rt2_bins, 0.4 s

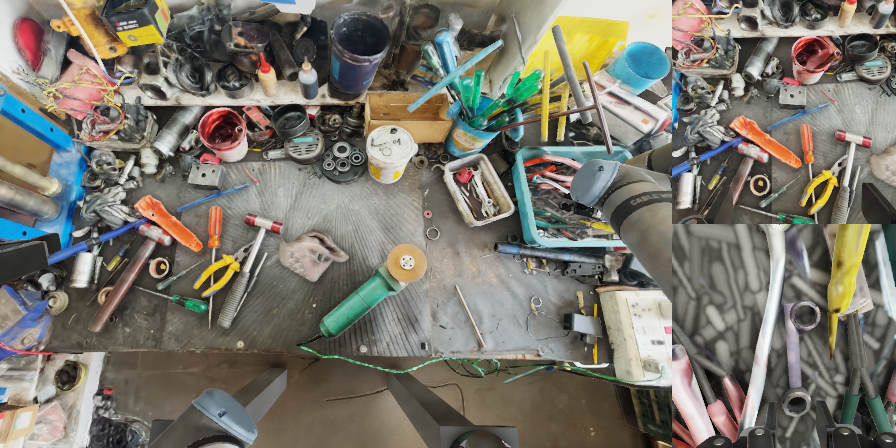R 576 -570 44, 5 12 -99, -95 32 -1, 30. L 376 362 428, 49 -1 -87, 0 -100 1, 88. Camera 294 -10 795, 28 1 -96, 2 -100 -1

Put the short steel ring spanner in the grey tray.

0 128 128 124 128 128 128 177 128 128 128 128 128 128 0
